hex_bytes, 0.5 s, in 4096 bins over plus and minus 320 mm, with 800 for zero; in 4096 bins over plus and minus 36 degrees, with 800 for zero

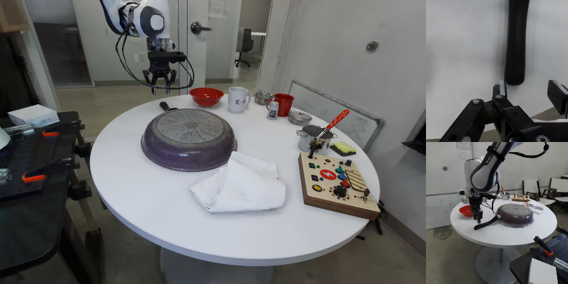R -206 299 884, -1 100 -1, -89 -2 -45, 52. Camera 368, 3 52 86, 100 -6 0

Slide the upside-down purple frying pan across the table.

8058007FE7F5801803670
